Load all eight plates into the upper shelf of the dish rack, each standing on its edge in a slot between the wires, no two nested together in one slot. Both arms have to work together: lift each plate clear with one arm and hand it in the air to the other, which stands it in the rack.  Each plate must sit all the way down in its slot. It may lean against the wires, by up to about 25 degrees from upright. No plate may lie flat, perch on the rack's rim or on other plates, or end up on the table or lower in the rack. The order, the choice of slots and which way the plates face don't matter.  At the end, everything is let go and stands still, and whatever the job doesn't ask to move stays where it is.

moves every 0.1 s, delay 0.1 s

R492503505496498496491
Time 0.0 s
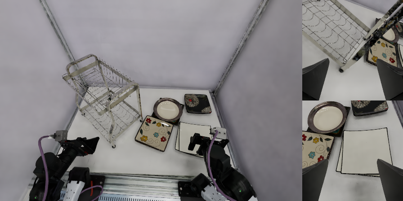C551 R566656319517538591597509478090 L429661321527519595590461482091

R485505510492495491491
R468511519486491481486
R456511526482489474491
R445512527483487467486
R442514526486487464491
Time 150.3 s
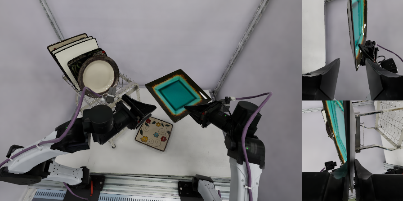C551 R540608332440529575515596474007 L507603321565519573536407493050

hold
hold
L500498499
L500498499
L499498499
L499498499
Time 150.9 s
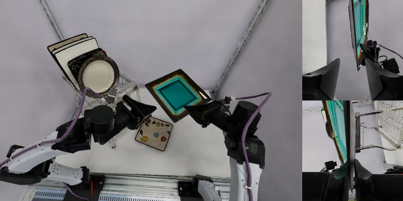C551 R540608332440529575515596474007 L507604321565520573537407492050

L499496500
L499496500
L499496500
L499497500
L499498500
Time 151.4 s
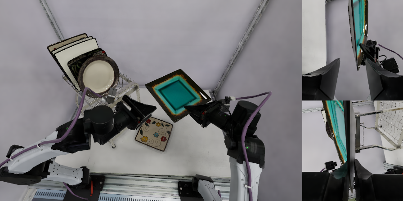C551 R540608332440529574515596474007 L507604321565519573536407492050

hold
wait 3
L509504513495502497500
L519508527490505495500
L529512538490504495500
L540515542492504496500
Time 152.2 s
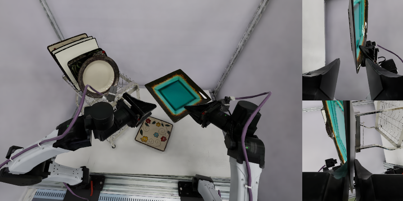C551 R540608332440529574515596474007 L508605328566521572535406496050

L548515537494505497500
L547510538497504496500
L537502534498502495500
L528498528499501495500
L517494517500501495500
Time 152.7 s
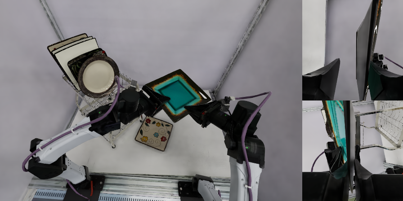C551 R540608332440529574515596474007 L525613340568526568536407500050

L510491511500500495500
L505492508500500496460
L504494508500499496460
L504496508499499497461
L503504508498499500485
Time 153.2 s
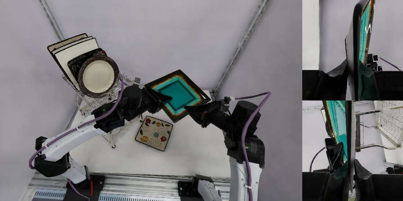C551 R540608332439529574514595474007 L526610340570522567531405499015

L503504508499498500486
L502504509499498501486
L502504508
L502504506
R505501495500499498529 L500489504502498499490
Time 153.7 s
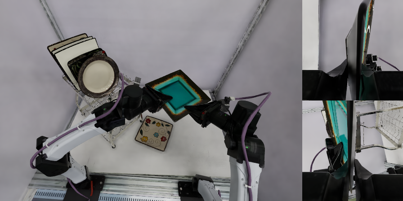C551 R540608332440529574514595473008 L527610341571523567532405499015

R510501489499499497529 L498474501504498496490
R516501480498498497526 L487467499506495498490
R521508474492498499500 L472455496510492499490
R511525472489496495500 L447446491514486503490
R501541473486494490500 L428436487517482506490
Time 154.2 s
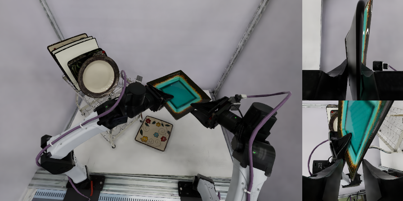C551 R546599325444524579525596489036 L526611343566528570539408500015

R486567481483490482500 L412423484521479505490
R480583489482490474500 L402400479525479500490
R480591495485493468500 L392386479530478498490
R488597504487498463500 L385384481532477498490
R496597514491504458500 L381394487532477502490
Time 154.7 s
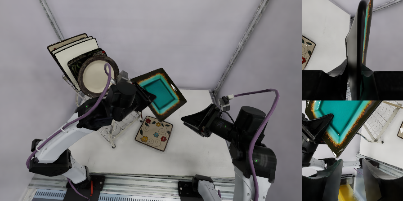C551 R532613316435538565553585504036 L501603342544530585565424493015

R500595521495505455500 L382409491529477508490
R499601526497506451500 L389421498528480514490
R501604527499506448500 L396429504527484519490
R500606523502506444500 L407436512528490521490
R501605520504505442500 L419436514530497521490
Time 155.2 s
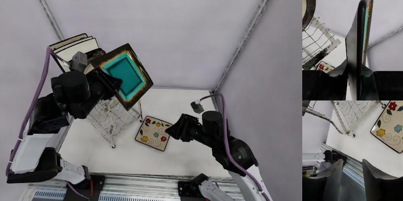C551 R520635318446557562581554521036 L466587349519516597587451491015

R504601515507504440500 L439438511531506516490
R509595512511503439500 L460439507533514511490
R512587509514501439500 L477444503533520508490
R514582506517499438500 L489446501534525506490
R515573505520498439500 L492447495536526506490
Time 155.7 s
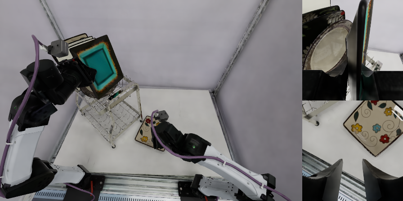C551 R504664319474571565592498539036 L442589364519511598597480484015

R516570505522497438500 L491445488538527507490
R518568506523496437500 L492441478540526508490
R519565507523494437500 L493436470541525509490
R521564508524493437500 L497433469540521508490
R522561508524491437500 L496437472537516506490
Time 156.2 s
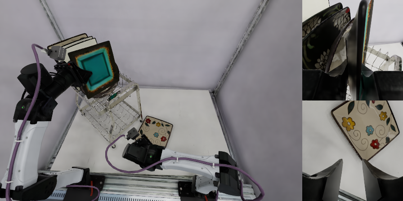C551 R494686318498567575573450547036 L434595369537506593592487464015

R523557507525490438500 L501438475534512505490
R523552507526489439500 L503442476531509504490
R528537515523494448500 L506442475529506503490
R531523523519499457500 L507442474527504502490
R536505528516503468500 L507443473526503502490
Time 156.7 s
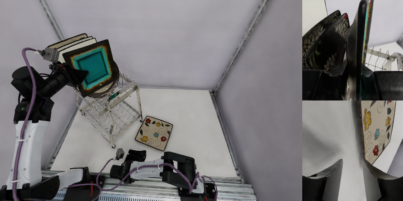C551 R491713317517552584531417546036 L432594371545499589589492455015

R537495528514505473500 L506444473525502501490
R540491524512505475500 L505446473524502501490
R540492519511504475500 L505447473523502501490
R540492512509502475500 L505448474522501501490
R540492509509501476500 L505452478521501501490
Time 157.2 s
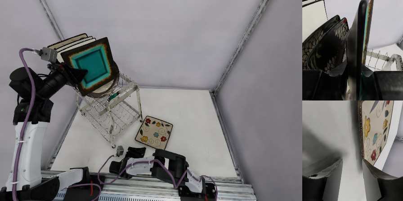C551 R491715323522548585530414541036 L432588367545492589589496454015

R539492507508501476500 L504460485518501501490
R539492507508501476500 L503472494513501500490
R540492506508502476500 L501483503508500500490
R540492506508502476500 L499493507504500500490
R539492506507502477500 L498497508
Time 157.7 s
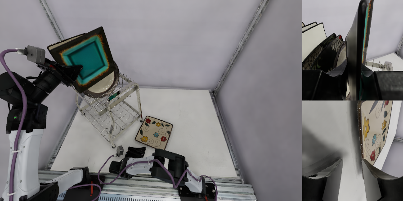C551 R491715324523546586529413539036 L433579362547480586588502453015

R536492504506501479500 L498501508
R531492502504501482500 L499503506
R523492500502500485500 L499502503
R515492498501500489500
R510492498500500492500
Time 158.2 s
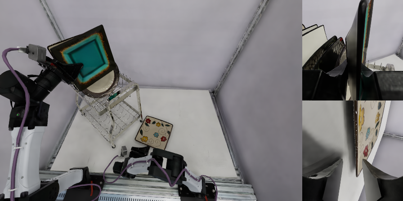C551 R499715325530539587517408535036 L433579365547480586588502452015

R507493499500499494500
R504495499500499496500
R501496499
R500497499
R500498500
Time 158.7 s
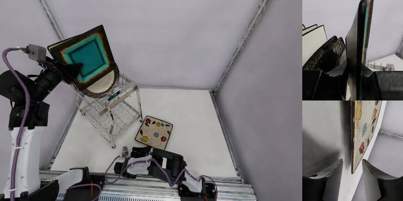C551 R501713325533537587512407535036 L433579365547480586588502452015

hold
hold
R498499500
R498499500
R498499500
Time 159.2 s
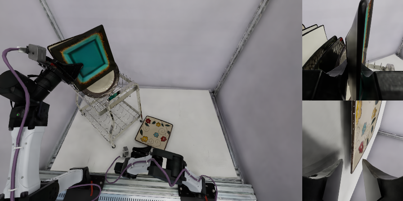C551 R501713325533537587511407535036 L433579365547480586588502452015

R498499500
R498499500
R498499500
R498499501
R498499500
L500498499
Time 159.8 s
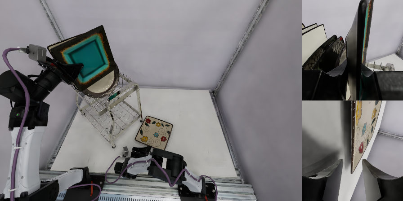C551 R501713325532537587512407535036 L433579364547480586588502452015

hold
hold
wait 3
R501501504 L503504505499500501490
R501502507500501501500 L507508510498501502490
R502503511 L510512515497501503490
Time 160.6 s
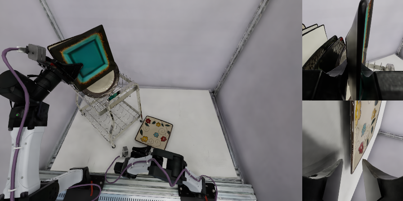C551 R500713325532537587513407535036 L433579365546480586588502453015

R503503513 L513516519496503504490
R505503514 L512519523495502504490
R503502513 L511521524494502505490
R502501514 L507521518496501504490
R501501514 L504520510498501503490
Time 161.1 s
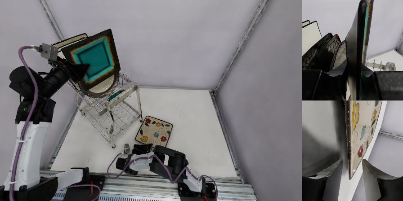C551 R503714330533538587513407535036 L438585371550487586587503450015

R502501516 L501521504
R503501516 L502526502
R502500516 L502528501
R502500516 L502524499503501501490
R500500512 L502519496505501501490
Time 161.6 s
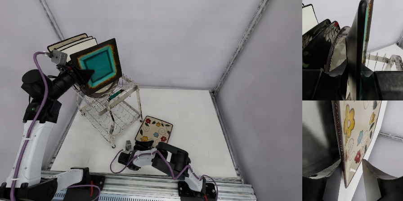C551 R505714335533538586513407535036 L438596373549492587587500451015

R499500507 L503515495507502501490
R498499504501499500464 L503514495507502501490
R498499503501499500464 L503515497507502501490
R499499503501499500475 L503516497506502501490
R500498502501500500493 L503515497505502501490
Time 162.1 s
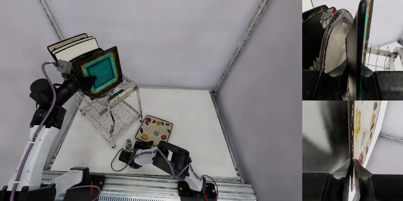C551 R504715337532538587513407535007 L438604372549491586587501450015

R500498502500500499493 L503513497505502501490
R500498502500500499493 L503512498504502501490
R500498502 L502511499504501501490
R500498501 L502511499503501501490
R500498501 L502510499502501501490
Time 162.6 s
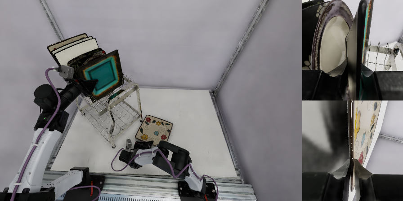C551 R504715337532538587513407535007 L439607371550488586586502450015

R500498500 L501508500
R500498500 L501507500
L501506500
R500498500 L501506500
R499498500 L501506500
R499498501 L501506500
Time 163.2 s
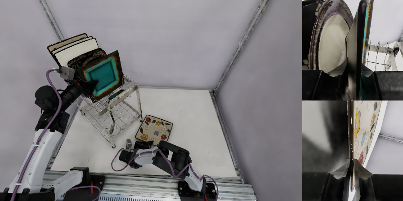C551 R504715337532538587513407535007 L439607371550488586586502450015

R499498501 L501505500
R499498501 L500504501
R499498500 L500503501
R499498500 L500503501
L500503501
